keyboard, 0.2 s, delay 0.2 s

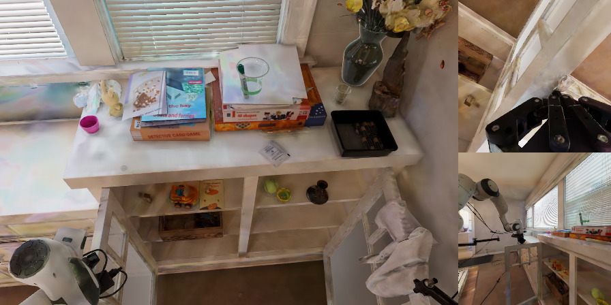R -407 874 225, -14 97 17, -77 0 -64, 0. Camera 1135, 1 80 60, 100 -1 0

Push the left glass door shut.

> d27 f1 w7 i2 e2 j1
